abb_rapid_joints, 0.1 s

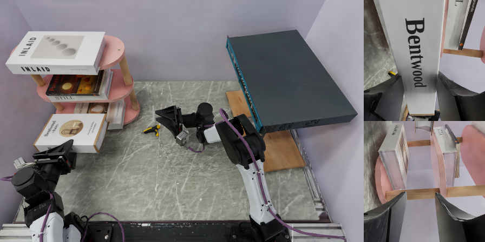R joints 25 136 74 73 -74 -76, 418 54 138, -15 99 5, 7 -4 100, 39. L joints 34 31 10 8 27 -83, 266 352 172, 97 10 -20, 20 0 98, 41. Camera -89 -44 844, 57 1 -82, 0 -100 -1
T_ROB_R: MoveAbsJ [24.7,135.9,73.5,72.6,-73.9,-76.3], vmax, fine, tool0;
T_ROB_R: g_MoveTo 39.1;
T_ROB_L: MoveAbsJ [34.1,31.4,9.6,8.4,26.9,-82.8], vmax, fine, tool0;
T_ROB_L: g_MoveTo 41.3;

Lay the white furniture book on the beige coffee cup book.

T_ROB_R: g_MoveTo 39.9;
T_ROB_L: MoveAbsJ [30.5,37.1,9.1,18.2,21.9,-83.9], vmax, fine, tool0;
T_ROB_L: g_MoveTo 30.7;
